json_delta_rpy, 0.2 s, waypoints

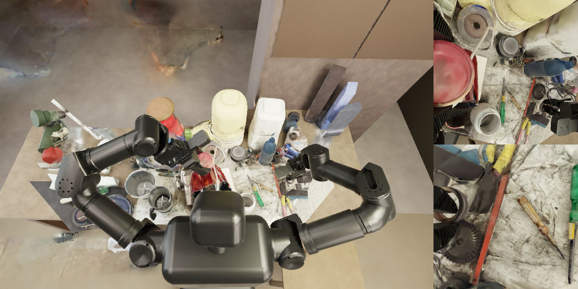R 366 -373 71, 5 2 -100, 92 39 5, 12. L 330 48 328, 21 -48 -85, -92 -39 -1, 77. Camera -88 2 1229, 49 0 -87, -1 -100 0

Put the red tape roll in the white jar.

{"right": {"position": {"x": 4.9, "y": 85.8, "z": 36.5}, "rotation": {"roll": 2.8, "pitch": -9.3, "yaw": 20.2}, "grip": 0.00}, "left": {"position": {"x": 0.0, "y": 0.1, "z": 0.0}, "grip": 0.63}}
